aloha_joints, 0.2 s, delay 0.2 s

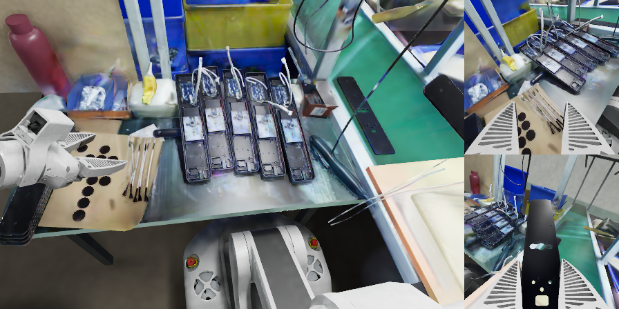R joints -153 -10 75 -135 43 3 53, 244 -454 248, 85 28 -45, 43 -86 29, 74. L joints 117 57 -58 -122 -28 39 -62, 428 393 176, 56 -43 -71, -72 -68 -16, 90. Camera 35 212 706, 54 -16 -82, -17 -98 7
[2.049, 1.000, -1.019, -2.132, -0.483, 0.679, -1.080, 0.75, -2.668, -0.177, 1.304, -2.360, 0.753, 0.059, 0.933, 0.62]

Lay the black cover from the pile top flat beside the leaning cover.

[2.024, 1.005, -1.008, -1.955, -0.499, 0.746, -1.020, 0.76, -2.583, -0.479, 1.284, -2.298, 0.840, -0.281, 0.619, 0.28]
